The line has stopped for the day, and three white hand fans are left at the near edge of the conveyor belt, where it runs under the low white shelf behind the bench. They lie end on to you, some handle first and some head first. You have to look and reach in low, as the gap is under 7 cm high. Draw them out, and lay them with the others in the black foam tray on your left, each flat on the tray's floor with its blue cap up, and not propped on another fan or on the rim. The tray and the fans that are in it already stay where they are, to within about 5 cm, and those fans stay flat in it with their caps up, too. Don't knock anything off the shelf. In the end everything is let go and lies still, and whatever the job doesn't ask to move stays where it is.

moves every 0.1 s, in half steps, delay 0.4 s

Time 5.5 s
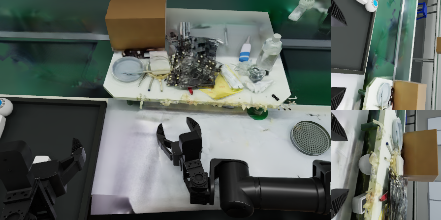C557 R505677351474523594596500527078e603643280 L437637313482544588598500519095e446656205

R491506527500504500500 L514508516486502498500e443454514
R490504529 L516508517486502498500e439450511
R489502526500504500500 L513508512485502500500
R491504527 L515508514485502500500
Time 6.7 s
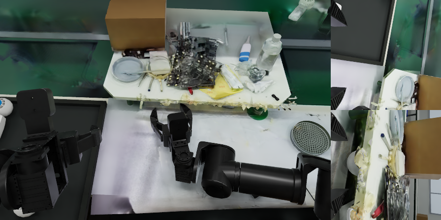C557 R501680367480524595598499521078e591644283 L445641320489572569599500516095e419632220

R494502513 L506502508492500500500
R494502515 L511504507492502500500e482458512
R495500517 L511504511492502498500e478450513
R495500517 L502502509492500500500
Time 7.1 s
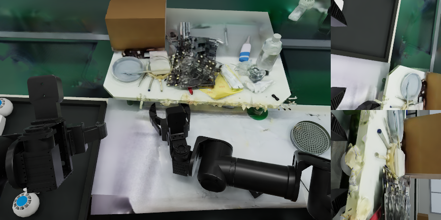C557 R500681372480524595598499520078e588644284 L448642323491578563599500515095e416624225

R494500515 L506504508492500500500
R494502513 L506502508494500500500
R495500511 L507502506494502500500e487462509
R496500507 L505502505e481454503
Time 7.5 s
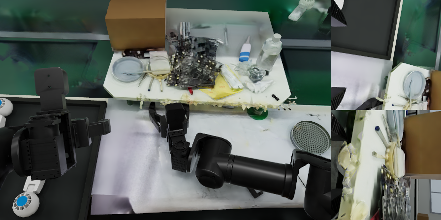C557 R499682375480524595598499520078e586644285 L450643324492581558599500514095e414618228

R494500507 L497500503498500501500
R494502507 L501502502496500501500
R496500507 L503502505494500498500
R496500507 L505502505e492464506
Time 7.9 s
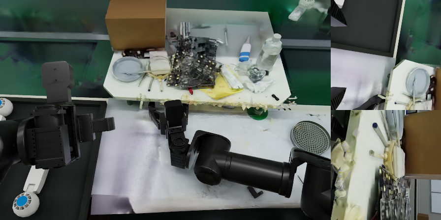C557 R499682378481524595598499520078e585644286 L452643326493584554599500513095e414614231

R496500507 L503502505496500501500e487456503
R497500505 L498498501
R497500505 L501500502
R495500505 L503502503496500499500
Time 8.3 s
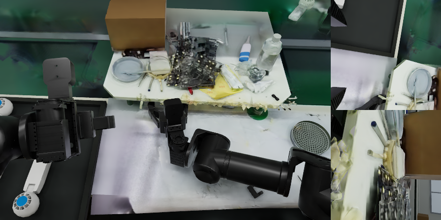C557 R499682379481524595598499520078e584644286 L453644327494585552599499513095e413610232

R495500505 L505502503e497468505
R495498505 L503500505e493462504
R497498505 L497500503498500501500
R497500505 L501500502
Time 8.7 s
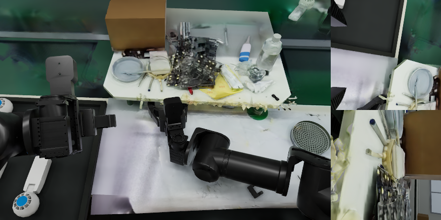C557 R498683380481524595598499520078e583643286 L453644327493586550599500513095e411604233

R497502505 L503502503496500499500
R495500505 L506502502e500476508
R495498505 L503502503498500501500e498472506
R495498503
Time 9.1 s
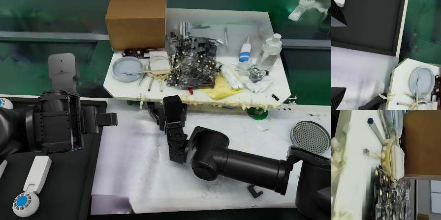C557 R498683382481524595598499520078e582643286 L453644328494587549599500513095e411600234

hold
hold
hold
hold
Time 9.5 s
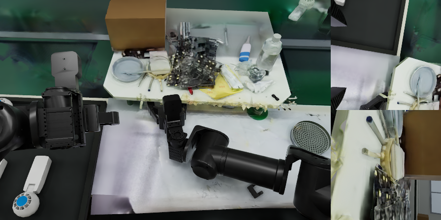C557 R498683383481524595598499520078e581643287 L454644328494588547599501512095e411597235

hold
hold
hold
R500500500500500500460
R500500500500500500460
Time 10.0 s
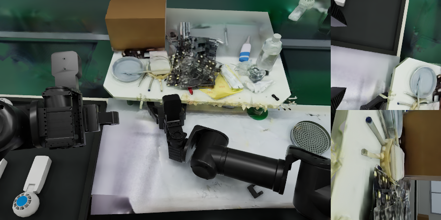C557 R497683383480524595598500520078e581643287 L454644328494588547599501512095e411597235

R500500500500500500460
R500500500500500500460
R500500500500500500460
R500500500500500500460
hold
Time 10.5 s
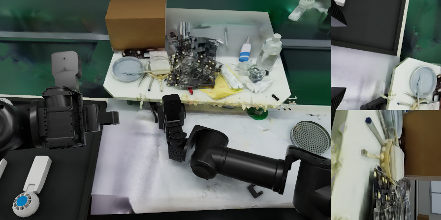C557 R497683383480524595598500520062e581643287 L454644328494588547599501512095e411596235

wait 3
R495500486e502500499
R481496447503498497490e507504496
R464492393507494496490e515508490
R454494343507488498490e523512485
R463500312502488501490e527512482
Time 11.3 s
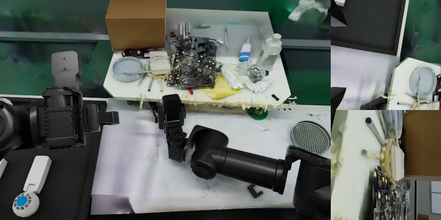C557 R497683382481524595598500520062e581643286 L454644328494588547599501512095e411596235

R482504303497490503490e530512481
R498504313495490505490e527510482
R511504348493492502490e524508486
R511502402493494502490e517504492
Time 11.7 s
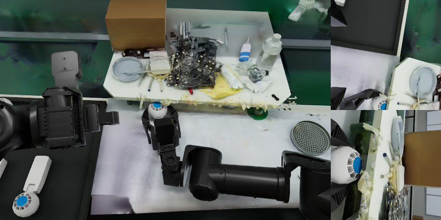C557 R492681360479521596597497522062e584645285 L454644328494588547599501512095e411596235

R505500458e507502496
R503498490
hold
hold
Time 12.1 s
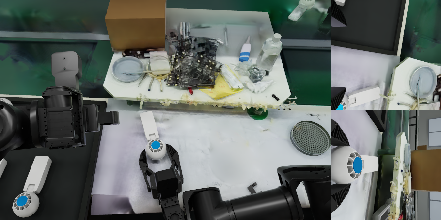C557 R492682327474524594596499527062e589646281 L454644328494588547599501512095e411596235

hold
L523516508498498499475
L548532515496494499475
L545534510496496499479
L543534511498494499490
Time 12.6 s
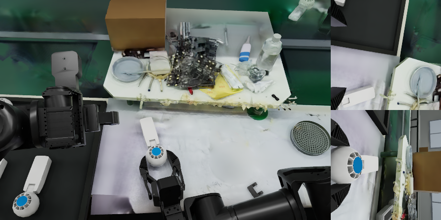C557 R493682324473524593596500528062e590646281 L454644328494588547599501512095e411597235

L547536517498492501500e525500531
L557540513496494501500e528496534
L550538513498494501500
L552542516498492499500
